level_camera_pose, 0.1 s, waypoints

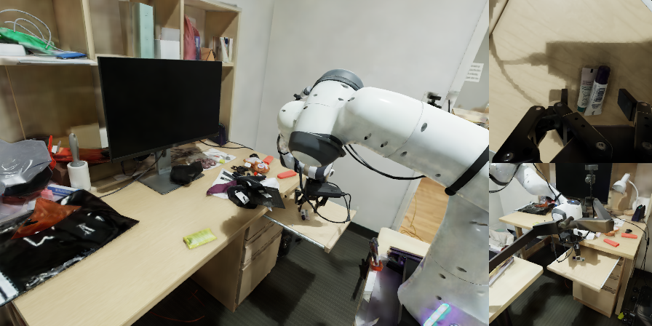R 341 629 939, 1 100 8, -100 1 0, 65. Camera 590, 4 42 91, 99 -10 0
R585657485501600508400501500065

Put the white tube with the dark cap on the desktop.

R585663487501600509400500503065
